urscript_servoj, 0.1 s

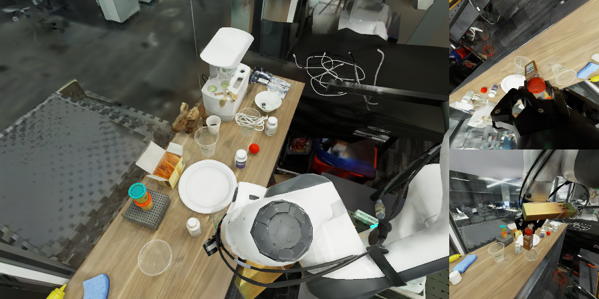R joints 23 -11 7 -140 -22 136 76, 455 209 228, 28 -15 -95, 53 85 2, 44. Camera 387 364 835, 23 -52 -82, -91 -41 0
servoj([0.4027, -0.1843, 0.1253, -2.4434, -0.3868, 2.3749, 1.3341])
rq_move(120)

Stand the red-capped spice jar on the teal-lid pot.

servoj([0.4066, -0.1314, 0.0786, -2.3110, -0.3383, 2.3179, 1.1219])
rq_move(240)
